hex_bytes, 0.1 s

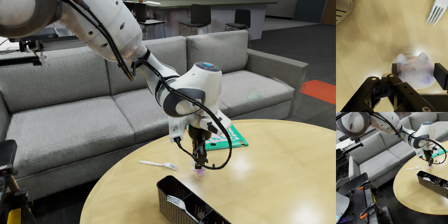R 100 513 600, -1 100 9, -3 -9 100, 58. Camera 601, 0 48 88, 100 0 0

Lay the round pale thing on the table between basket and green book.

800800800800800800770
